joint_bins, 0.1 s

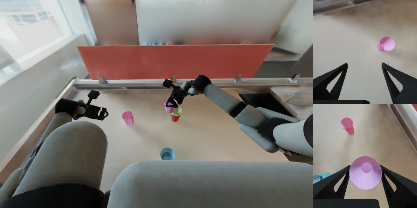R joints -28 26 -37 -102 0 53 -48, 564 -11 214, 22 53 -82, 92 -39 0, 74. L joints 13 46 23 -120 19 63 -36, 499 394 183, 55 -15 -82, -26 -97 0, 89. Torso joints 720. Base. Camera 62 59 706, 70 1 -72, 1 -100 -1

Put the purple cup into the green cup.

128 128 129 128 128 126 126 177 128 128 128 128 128 128 128 252 128 128 128 128
